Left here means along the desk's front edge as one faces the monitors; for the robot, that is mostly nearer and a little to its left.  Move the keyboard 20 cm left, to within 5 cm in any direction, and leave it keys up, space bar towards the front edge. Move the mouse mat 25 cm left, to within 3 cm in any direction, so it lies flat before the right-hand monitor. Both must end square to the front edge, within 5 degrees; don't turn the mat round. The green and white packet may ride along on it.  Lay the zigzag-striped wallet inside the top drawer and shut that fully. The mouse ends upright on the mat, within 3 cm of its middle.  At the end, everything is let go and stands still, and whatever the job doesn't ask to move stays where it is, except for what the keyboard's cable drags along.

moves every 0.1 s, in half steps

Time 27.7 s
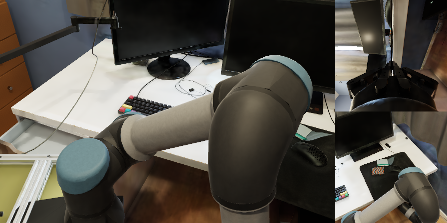C536 R560694416513498599500600502004

R444498517
R441498517498494499496
R442498518
R442498518500494500496
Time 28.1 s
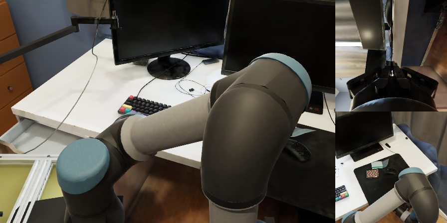C536 R550694419510498600500600502004

R442498518500496500496
R442498518500494500496
R442498518
R453500514500496500496
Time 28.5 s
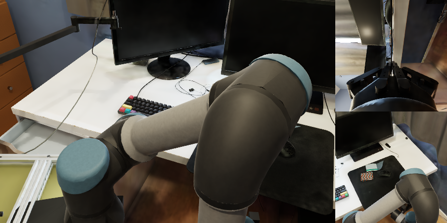C536 R539694423507498600500600502004

R463500512
R475500509500496500496
R479500507
R488500503
